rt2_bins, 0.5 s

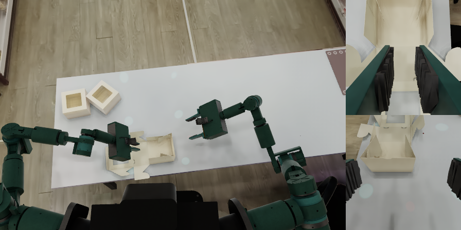R 396 -135 176, -10 76 -64, 99 13 0, 80. L 327 116 138, 5 -50 -87, -99 -11 0, 19. Camera -43 -43 1385, 39 -1 -92, -2 -100 0

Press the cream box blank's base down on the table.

0 128 128 128 128 128 128 3 127 137 159 127 127 129 1
